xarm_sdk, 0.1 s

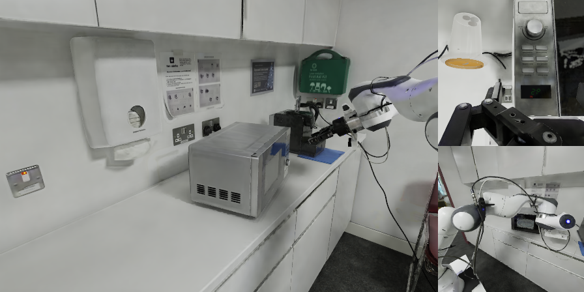R 772 -348 209, 79 36 -50, -41 91 0, 87. Camera 158 642 545, 75 -58 -31, -61 -79 -2
arm.set_servo_cartesian([772.4, -347.6, 209.0, 179.7, 60.2, -155.9])
arm.set_gripper_position(848)

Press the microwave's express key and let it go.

arm.set_servo_cartesian([774.5, -348.7, 206.9, 179.2, 60.2, -156.7])
arm.set_gripper_position(850)
